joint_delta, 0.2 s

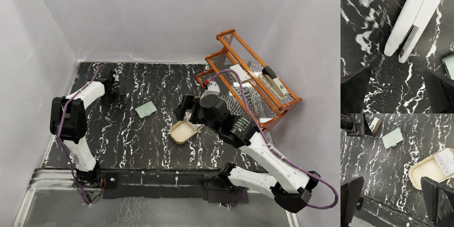R joints 48 54 66 -42 17 40, 213 -107 291, 77 43 -48, 22 -87 -43, 92. L joints -7 107 76 -38 -2 -11, 392 254 52, 36 -1 -93, 8 -100 4, 81. Camera -179 -40 931, 51 0 -86, 1 -100 1

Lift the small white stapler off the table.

L511474473561566674499
